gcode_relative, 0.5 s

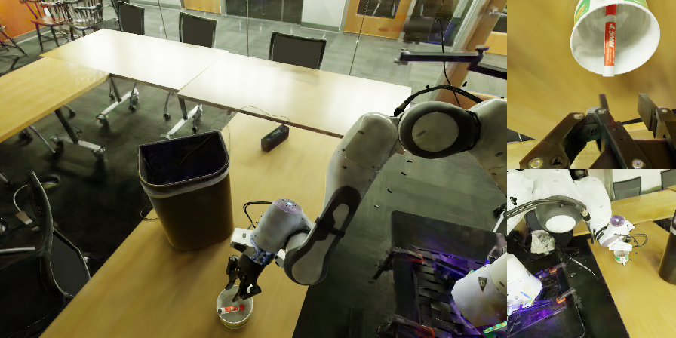R 657 118 182, 35 41 -84, -76 65 0, 37. Camera 499 421 1038, 20 -68 -71, -96 -27 -1

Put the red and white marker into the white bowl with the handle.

G91 G1 X-0.2 Y0.0 Z0.3 A0.0 B0.0 C0.0 S37.6
